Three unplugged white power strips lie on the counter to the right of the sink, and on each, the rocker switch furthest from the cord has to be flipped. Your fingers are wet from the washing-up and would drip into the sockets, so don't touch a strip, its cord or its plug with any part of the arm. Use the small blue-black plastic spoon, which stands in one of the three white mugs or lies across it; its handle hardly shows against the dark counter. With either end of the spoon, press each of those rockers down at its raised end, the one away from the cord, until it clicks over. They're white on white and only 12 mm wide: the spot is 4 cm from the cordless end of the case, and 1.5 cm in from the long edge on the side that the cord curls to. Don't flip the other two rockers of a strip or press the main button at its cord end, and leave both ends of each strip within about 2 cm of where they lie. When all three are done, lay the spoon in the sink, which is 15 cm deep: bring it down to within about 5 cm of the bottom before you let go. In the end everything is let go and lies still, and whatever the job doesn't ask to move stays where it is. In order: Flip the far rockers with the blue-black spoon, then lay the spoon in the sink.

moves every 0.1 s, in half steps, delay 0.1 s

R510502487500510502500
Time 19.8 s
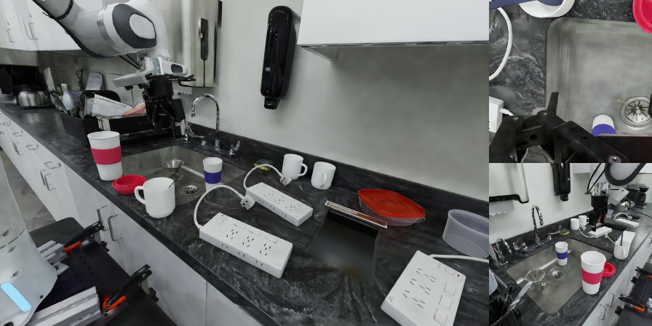C522 R444548406515599494416516552084e386442308

R517502476502520504500
R531504457503536506500
R539506440503546510500
R542506428503552512500
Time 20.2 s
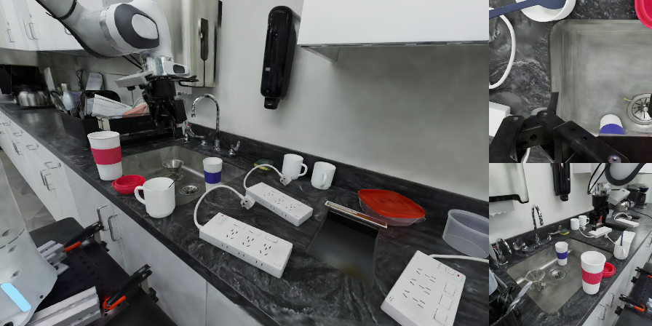C522 R447549404514599493421515560084e387442308

R541504424505554513500
R537502424505556511500
R533500423505556511500
R531498423505556511500
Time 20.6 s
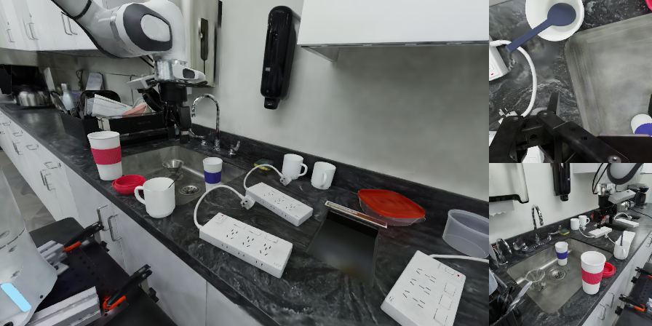C522 R454550396507599492436511576084e387442308

R529498425505556511500
R531498425505556511489
R531500425507558513489
R531500425507558513485
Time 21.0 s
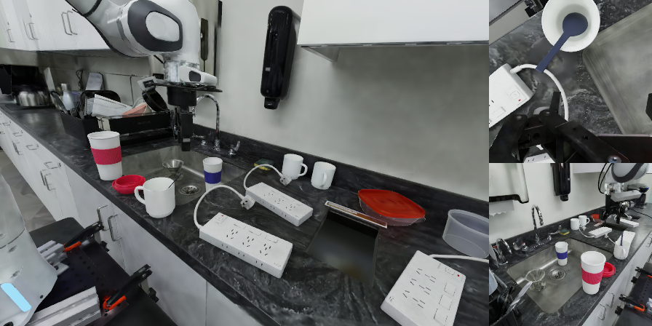C522 R462551385500600493462507592077e386442307

R531500425507556513493
R514498445505540509495
R511498453503538508492
R507496458503536508492
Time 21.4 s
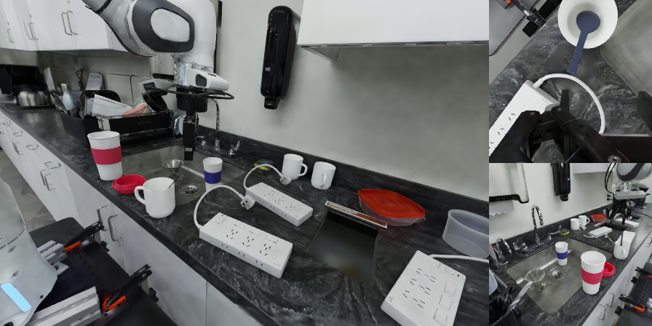C522 R468552376494600496485503599064e387442307

R509496457503536508495
R504496466503526506500
R503496470503524506492
R499498474503522506492
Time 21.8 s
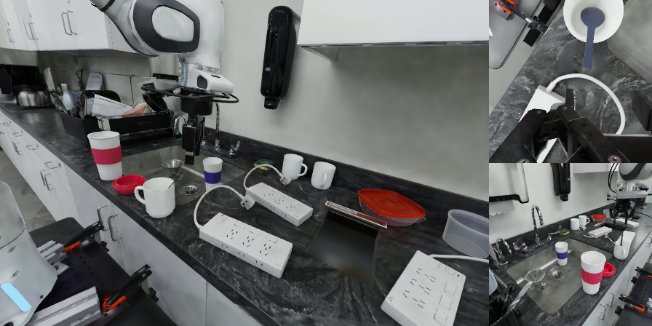C522 R471552371492600498499502600057e387442307

R499498476503520506492
R499498476503518506500
R499498476503518506500
R499498476503518506500
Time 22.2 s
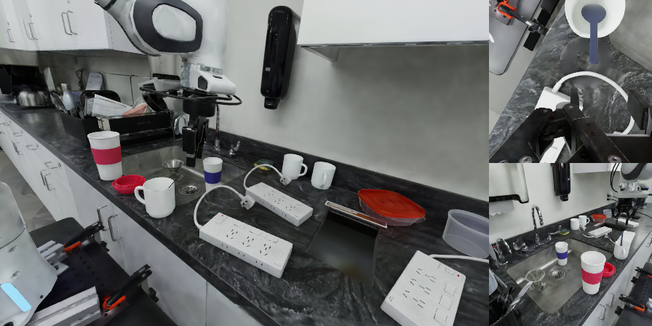C522 R473552369491600500508501600049e387442306

R499498476503518506500
R496498481501514506500
R493498487501510506500
R491498493502506504500
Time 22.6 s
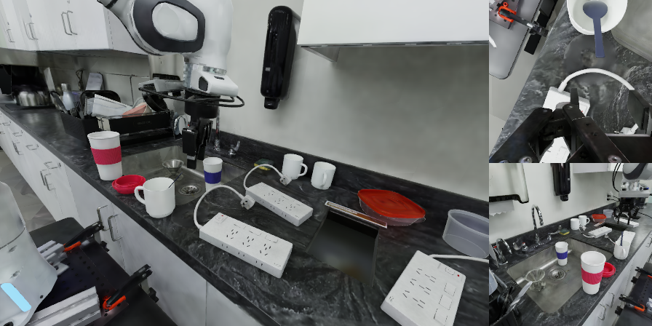C522 R474552366490599501514501599049e387442306

R491498495502506504500
R491498495502504504500
R491498495502504504500
R491498495
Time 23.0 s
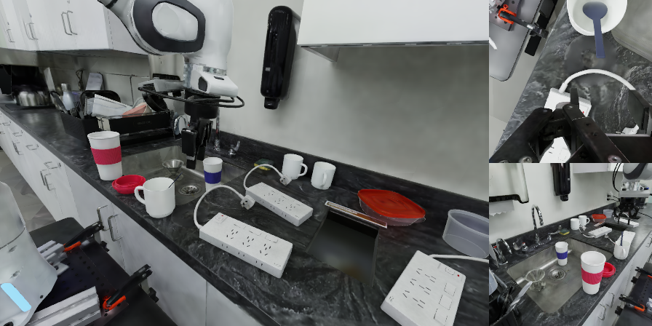C522 R474552366489599501515501599049e387442306

R494498495
R496498498
R496498498
R496498500
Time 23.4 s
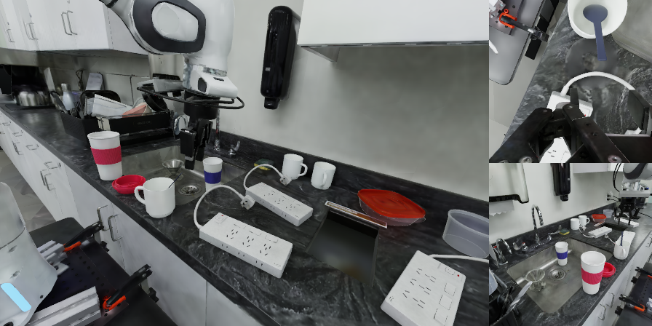C522 R473552366487599502516500599049e387442306

R498498500
hold
hold
hold
hold
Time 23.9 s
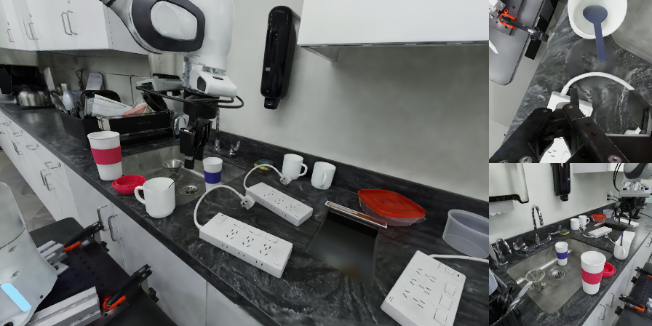C522 R473552366488599502516500599049e386442306

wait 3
R489514505500502500500
R477526507
R462544514500506500492
R458552519500506498492
R463550522500506496495
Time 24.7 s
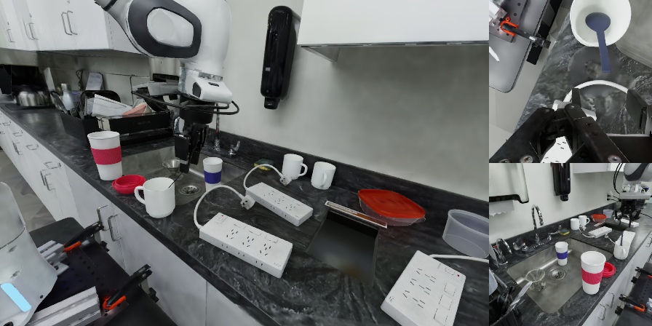C522 R470555365486599501517501598047e386442306

R469544521502504496495
R476538519502502496495
R482532516503500494495
R490522515
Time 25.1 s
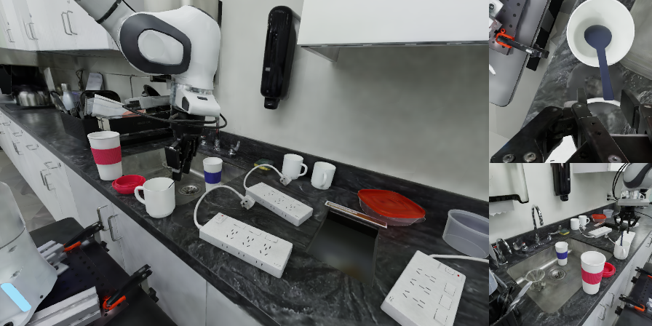C522 R464562367485599501519502598036e386442306

R492518515503500494495
R492516515502500496495
R492518515
R492518515
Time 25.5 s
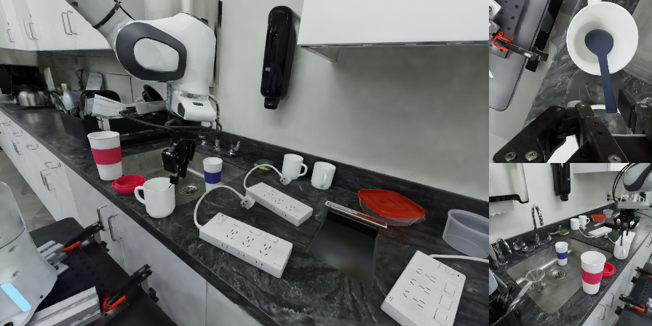C522 R462565367485599502519501598031e386442306

R492520515
R492518515
R496514516
R500510516
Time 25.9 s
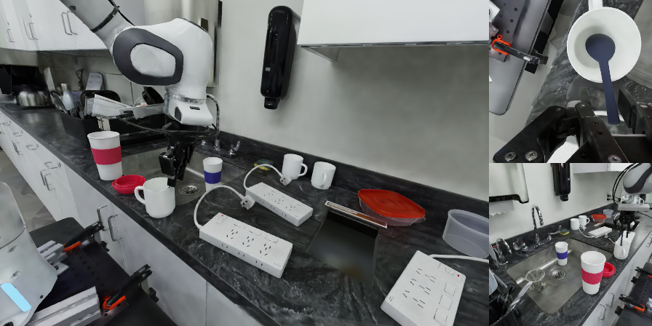C522 R461567367485599502519501598031e386442306

R502506514
R504506515
R504506515
R504506515
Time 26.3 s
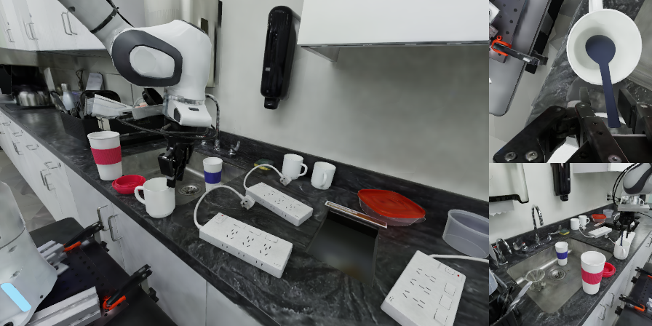C522 R460567367485599502519501598031e386442306

R503506512
R501504508
R502504504
R502504500
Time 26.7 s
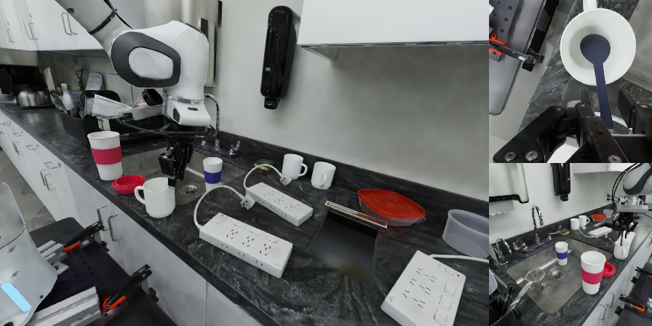C522 R460567369487599503519500598031e386442306

R502502500
hold
hold
hold
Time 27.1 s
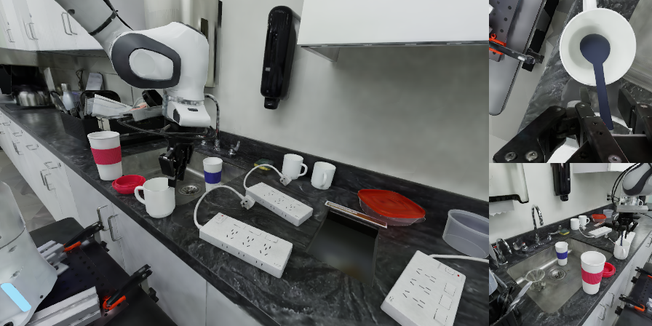C522 R460568369487599502519500598031e386442306

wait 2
R502498500500500500469
R502498500500500500469
R502498500500500500472
R502498500500500500482
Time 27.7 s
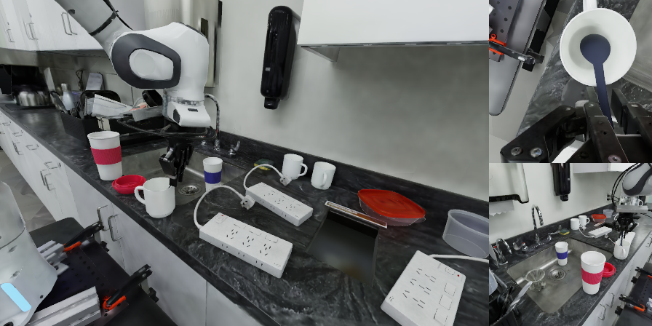C522 R460568369487599502519500598014e386442306

R502498500500500500490
R502498500500500500490
R502498500500500500490
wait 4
R502484498
R502468498
R502444496
R501424494
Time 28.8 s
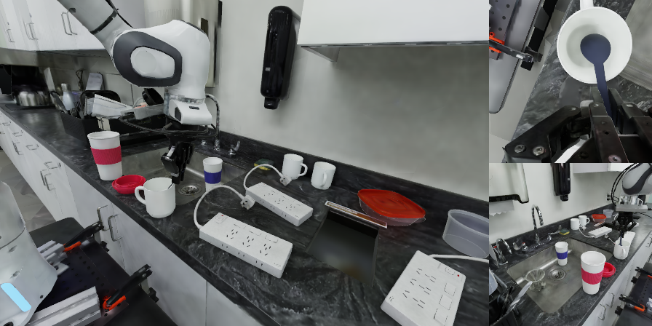C522 R462566370487599503519500598010e386442306

R497402490
R496390485
R494380483
R492378481
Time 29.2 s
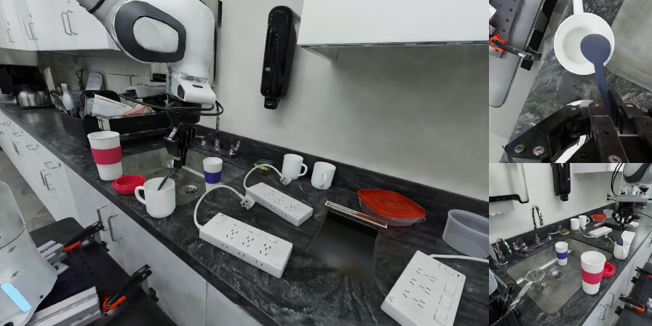C522 R462556371486599504519499598010e382443304

R508384481496496496490
R524392481497492492490
R552424482497482488490
R574452482498474484490
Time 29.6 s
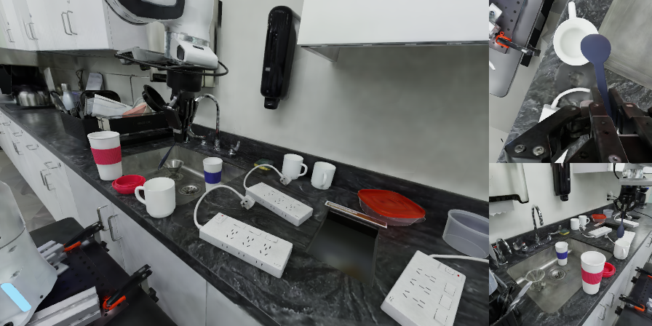C522 R464537372489599506518496598010e377444299

R576476483498470486490
R588490486498468484490
R599496493500466480490
R597500497500466482490
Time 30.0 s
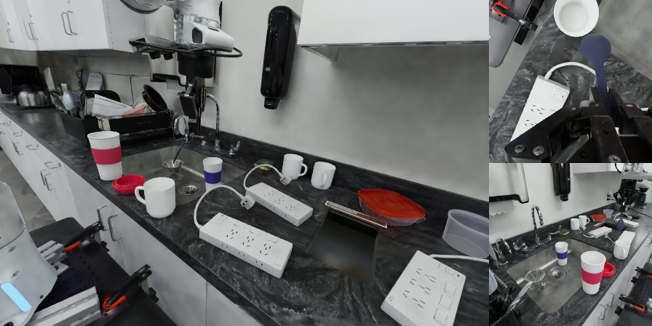C522 R474532372496600507505493600010e379444300

R601502497500464480490
R605502498500464480490
R597502497500466480490
R599506497500464480490
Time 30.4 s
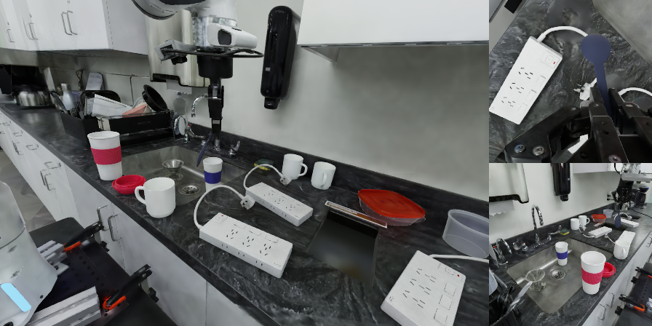C522 R488531373504599510489490599010e385442304

R601510499501462478490
R593510500498466480490
R593518500498464480490
R597522501499464478490
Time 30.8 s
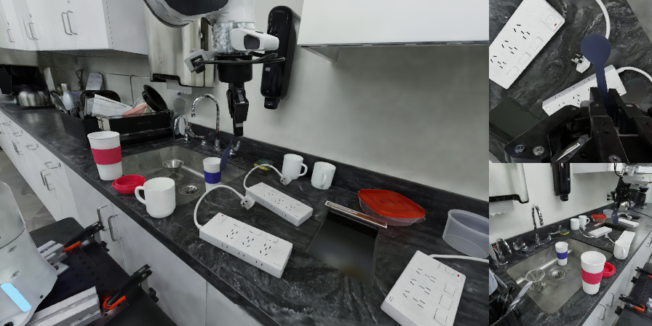C522 R501532374512598514474489596010e391441307

R591522500500464480490
R593528498500464480490
R595532501502464480490
R588532504504466480490
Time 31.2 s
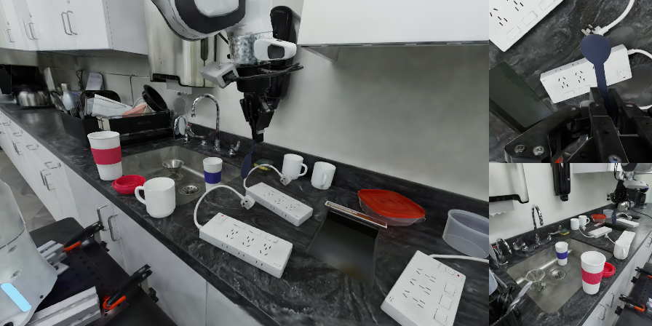C522 R512535373519597517460492591010e397441310

R590536504504466480490
R592538504504464480490
R590538504504466480490
R592540506502464480490
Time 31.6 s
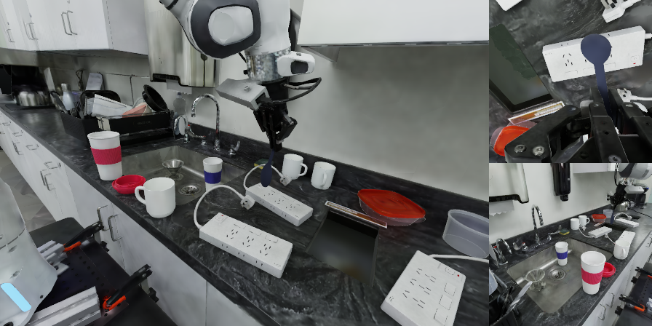C522 R526540374525594525444493583010e406442316

R596542509502464478490
R589538512502466478490
R584540520500474484490
R576538525497482490490
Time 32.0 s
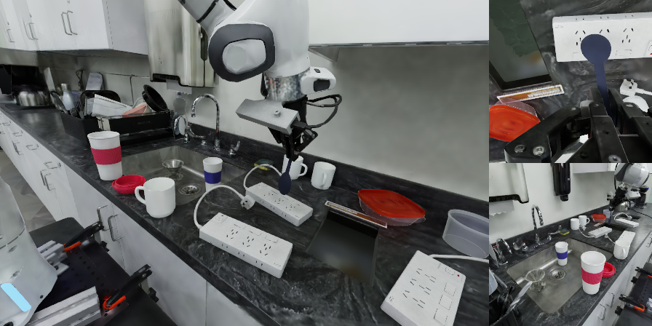C522 R538546375529590532432496573010e415444323

R568534526497490492490
R550522520497492494490
R542520519496494496490
R534514518496494496490
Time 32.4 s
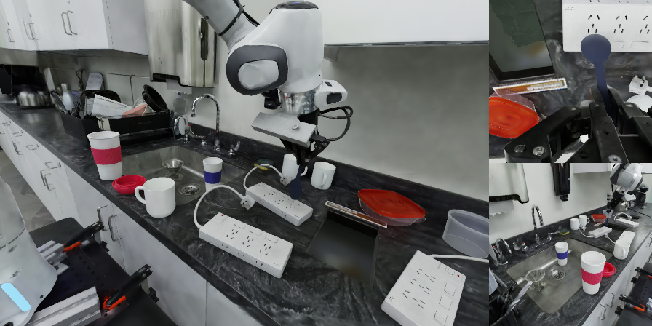C522 R546551378530590533429498570010e423447330

R530512520498496496490
R524512519
R522512517
R521512512
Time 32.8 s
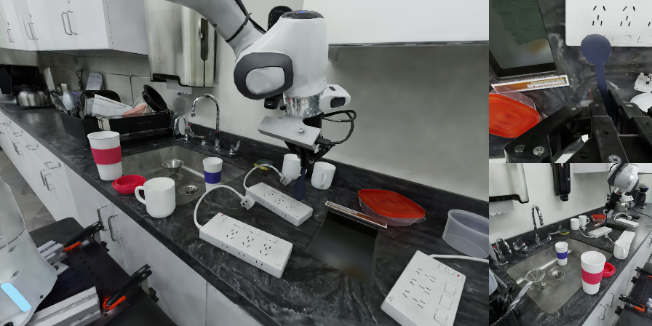C522 R549553380530590532429498570010e426449333

R521510512498496496490
R521510510498496496490
R517508508498496496490
R513506506
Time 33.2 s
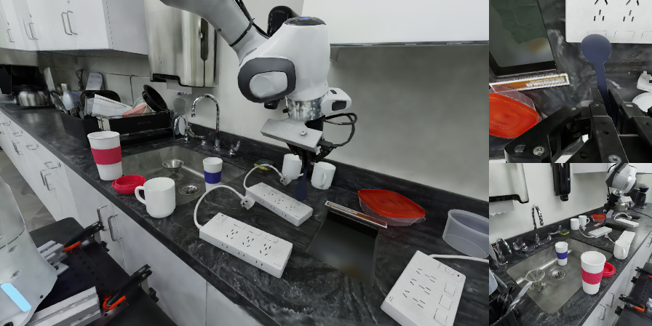C522 R551554382530590532429499570010e428450335

R510502501
R508500501
R506498499
R504500498
